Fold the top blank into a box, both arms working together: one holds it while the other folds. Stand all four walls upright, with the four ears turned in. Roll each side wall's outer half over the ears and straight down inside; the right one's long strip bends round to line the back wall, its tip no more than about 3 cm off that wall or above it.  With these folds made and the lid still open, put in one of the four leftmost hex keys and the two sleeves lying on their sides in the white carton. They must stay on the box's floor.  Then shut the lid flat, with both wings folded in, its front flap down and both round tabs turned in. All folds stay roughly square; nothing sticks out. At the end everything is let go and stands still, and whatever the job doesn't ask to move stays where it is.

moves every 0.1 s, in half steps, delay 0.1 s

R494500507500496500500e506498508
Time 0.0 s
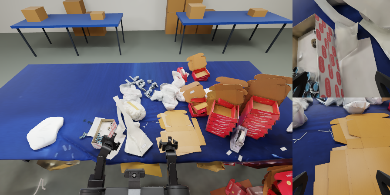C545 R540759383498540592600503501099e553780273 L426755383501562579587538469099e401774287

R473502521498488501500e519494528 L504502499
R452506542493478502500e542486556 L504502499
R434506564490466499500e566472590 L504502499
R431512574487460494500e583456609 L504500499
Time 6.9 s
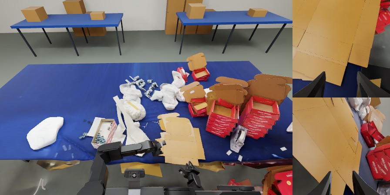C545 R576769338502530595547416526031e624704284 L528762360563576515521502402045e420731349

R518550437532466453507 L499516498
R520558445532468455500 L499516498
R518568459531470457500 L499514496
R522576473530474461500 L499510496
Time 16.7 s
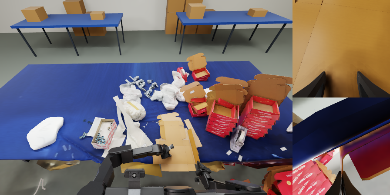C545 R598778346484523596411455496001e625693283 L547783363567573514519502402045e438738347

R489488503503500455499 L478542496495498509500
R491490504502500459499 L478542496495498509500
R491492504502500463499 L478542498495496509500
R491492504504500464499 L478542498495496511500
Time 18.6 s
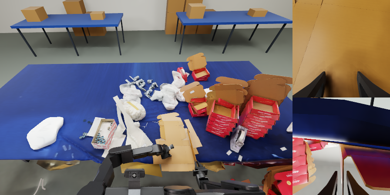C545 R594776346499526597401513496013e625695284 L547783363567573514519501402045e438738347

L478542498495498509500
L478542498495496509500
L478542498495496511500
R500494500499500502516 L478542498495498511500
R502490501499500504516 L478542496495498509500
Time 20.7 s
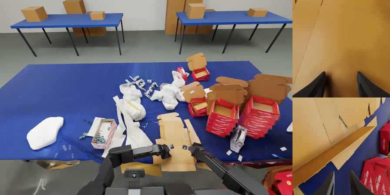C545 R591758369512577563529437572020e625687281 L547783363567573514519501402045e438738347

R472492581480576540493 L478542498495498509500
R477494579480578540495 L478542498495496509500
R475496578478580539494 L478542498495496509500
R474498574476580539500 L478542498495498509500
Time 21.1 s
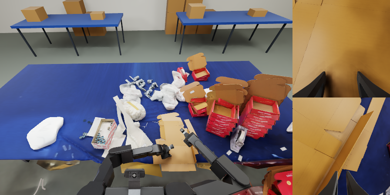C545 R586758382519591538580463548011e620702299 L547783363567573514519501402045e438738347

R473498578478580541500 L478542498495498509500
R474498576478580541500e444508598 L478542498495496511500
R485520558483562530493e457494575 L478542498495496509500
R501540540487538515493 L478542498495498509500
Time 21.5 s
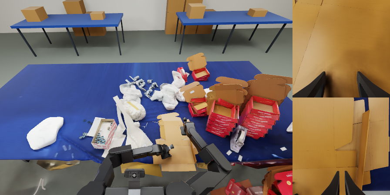C545 R580758394506599515600493504007e611710316 L547783363567573514519501402045e438738347

R504578509489520509500 L478542498495498509500
R503600497491508502500 L478542498495496509500
R500592492491500502500e488510511 L478542498495496511500
R505572497493500502500e492496514 L478542498495498511500
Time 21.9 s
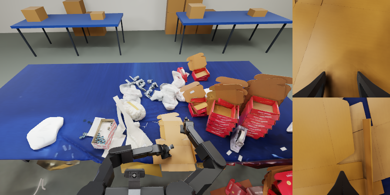C545 R581766400502599512599499486000e606712322 L547783363567573514519501402045e438738347

R541536510497500495500 L478542498495498509500
R557504525 L478542498495496509500
R581498523 L478542498495496511500
R599500518500506500500 L478542498495498509500
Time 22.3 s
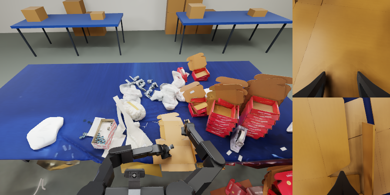C545 R586776402501600509600499490000e606710324 L547783363567573514519501402045e438738347

R607502496498508499500e516470488 L478542496495498509500
R615498477500510500500e526466474 L478542498495496511500
R613496449499506496500 L478542498495496509500
R597502432497506497500 L478542496495498509500
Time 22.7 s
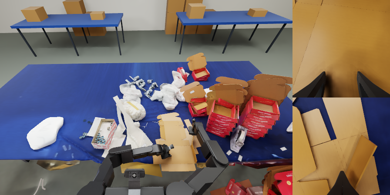C545 R601776402500600510600501490000e608706323 L547783363567573514519501402045e438738347

R567506426 L478542498495498509500
R539514424 L478542498495498509500
R513512439 L478542498495496511500
R503508453 L478542498495496511500
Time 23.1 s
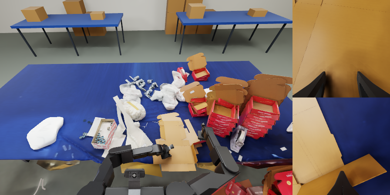C545 R618775389503600509599498486000e615702311 L547783363567573514519501402045e438738347

R495506474 L478542498495498509500
R494506484 L478542496495498509500
R463498506495492511522 L478542498495496509500
R432490518492482521522 L478542498495498509500
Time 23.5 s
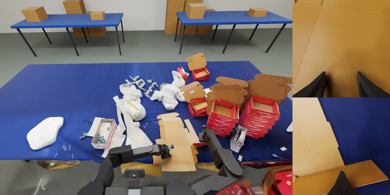C545 R618775385502600508599499488002e617701307 L547783363567573514519501402045e438738347

R415484536493478523540 L478542496495498509500
R412478545495478524525e474494555 L478542498495496509500
R423496534497486518520e476494545 L478542498495496511500
R447520516496492505508 L478542498495498511500
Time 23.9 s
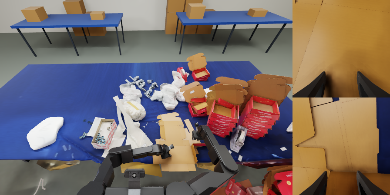C545 R601772390485599502599515502044e614702313 L547783363567573514519501402045e438738347

R449552498495496503500 L478542498495498509500
R445570488 L478542498495496509500
R454562485494496500500 L478542498495496509500
R467542486495496503500 L478542498495498509500
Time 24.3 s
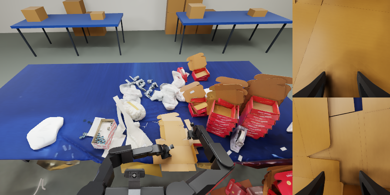C545 R594779392484599501599516503049e611704318 L547783363567573514519501402045e438738347

R481526494 L478542498495498509500
R490524491e495498509 L478542498495496511500
R490520491e495496509 L478542498495496511500
R496514493 L478542498495498509500
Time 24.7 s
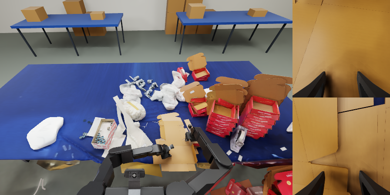C545 R591783391482598501598518504049e610705319 L547783363567573514519501402045e438738347

R495508496 L478542498495498509500
R495508496 L478542498495496509500
R495508496 L478542498495496509500
R495508496 L478542498495498509500
R495506496 L478542498495498509500
R495506496 L478542498495496511500
R494504498 L478542498495496509500
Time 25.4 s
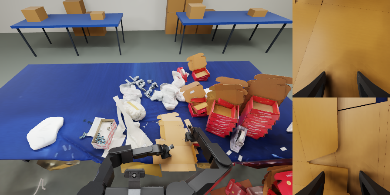C545 R590784391483599500598517504049e610705319 L547783363567573514519501402045e438738347

R496502499 L478542498495498509500
R496502501 L478542498495498509500
R496502501 L478542498495496509500
R497500497500502500500 L478542498495496509500
R498502493 L478542498495498509500
R492502493 L478542498495498509500
R483502493 L478542498495496511500
R475502493 L478542498495496509500
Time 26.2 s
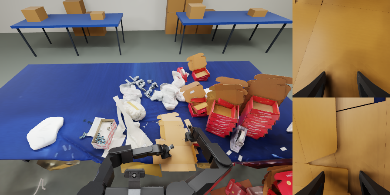C545 R590784391484599500599516501050e610705320 L547783363567573514519501402045e438738347

R469502493 L478542498495498509500
R471502494 L478542498495498509500
R473502494 L478542498495496509500
R478500496 L478542498495496509500
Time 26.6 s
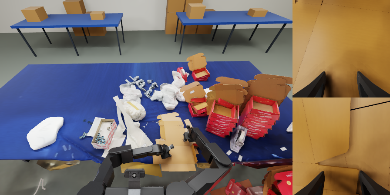C545 R587784391484599500599516502050e610705320 L547783363567573514519501402045e438738347

R485498496 L478542498495498509500
R485494496e499488502 L478542498495498509500
R485492496e501486502 L478542498495496509500
R484488491496496507500 L478542498495496509500
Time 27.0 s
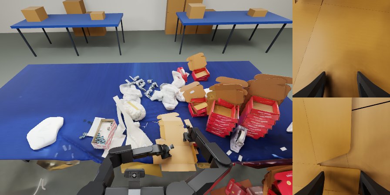C545 R586784391484599501599516501050e610704320 L547783363567573514519501402045e438738347

R482476497496496513500 L478542498495498511500
R483472495496496515500 L478542496495498509500
R482472499497496516500 L478542498495496509500
R477472500494496513500 L478542498495496509500
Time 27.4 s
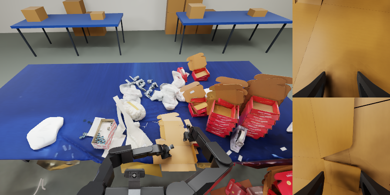C545 R586781390479598498598521501051e610702320 L547783363567573514519501402045e438738347

R471472500491496510500 L478542498495498509500
R467474505491494504500 L478542496495498509500
R471474508490496497500e483474528 L478542498495496511500
R483480508489498482486e477466537 L478542498495496511500
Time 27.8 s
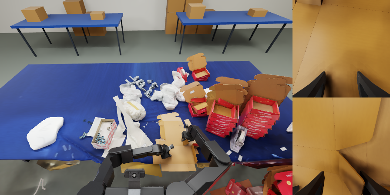C545 R581779388474596489596527502050e609703322 L547783363567573514519501402045e438738347

R496490501487496467486 L478542498495498509500
R490496499487494465480 L478542496495498509500
R485498496487494467489 L478542498495496509500
R489494501494496484484e475470528 L478542498495496509500
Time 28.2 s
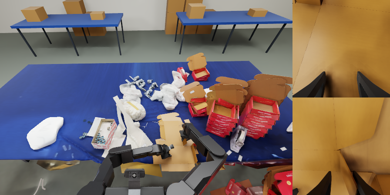C545 R579778388496597477600504501027e603698330 L547783363567573514519501402045e438738347

R497492503501498496491e490466514 L478542498495498509500
R516486501503500497488 L478542498495498509500
R513490500502502501494 L477542500495496511500
R511494497502502501491 L477542500495496509500
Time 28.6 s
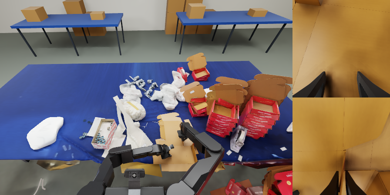C545 R577778388501597475600500503007e599694335 L547783363567573514519501402045e438738347

R509494498502502501495e503486497 L478542498495498509500
R505494497e500486500 L478542498495498511500
R506494495 L477542500497496512500
R502496499 L477542500497496512500
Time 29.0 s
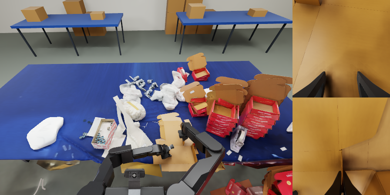C545 R578777388501597476600499502002e599693335 L547783363567573514519501402045e438738347

R501496498 L478542498495498509500
L478542498495498509500
R502496499 L477542500495496509500
L475542499495496509500
L476542497495498511500
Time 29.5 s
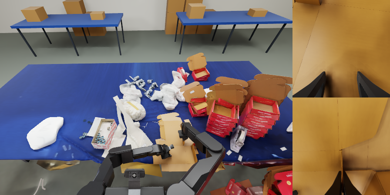C545 R578777388501597477600500502002e600692334 L547783363567573514519501402045e438738347

L476542497495498511500
L477542500497496510500
L477542500497496510500
L476542497495498509500
R501496496513500500499 L476542497495498511500
R500494494525500499499 L475542499495496511500
R500490487531498501499 L477542500495496509500
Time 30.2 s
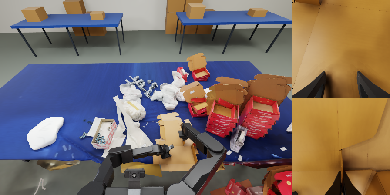C545 R578777388501598479600500502002e600692333 L547783363567573514519502402045e438738347

R500490487533498501499 L478542498495498509500
R500490487532500503499 L476542497495498509500
R498492487530500503499 L475542499495496511500
R497492489533500501499 L475544499495496511500
